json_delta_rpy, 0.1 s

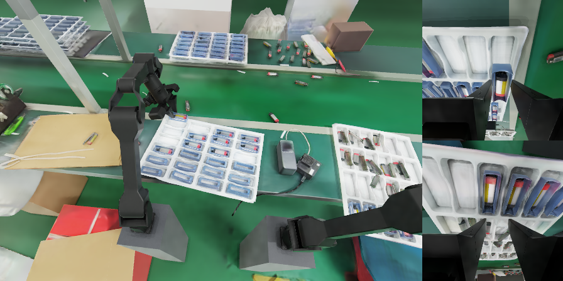R 93 -600 79, 37 2 -93, 4 100 3, 32. L 428 221 77, -8 -36 -93, 99 -15 -3, 23. Camera -121 5 700, 57 6 -82, 10 -99 0

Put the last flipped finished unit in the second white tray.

{"right": {"position": {"x": 28.9, "y": 11.7, "z": 5.1}, "rotation": {"roll": 0.1, "pitch": 0.1, "yaw": 4.3}, "grip": 0.53}, "left": {"position": {"x": -2.7, "y": -28.6, "z": 0.8}, "rotation": {"roll": 0.5, "pitch": -0.1, "yaw": 0.8}, "grip": 0.15}}
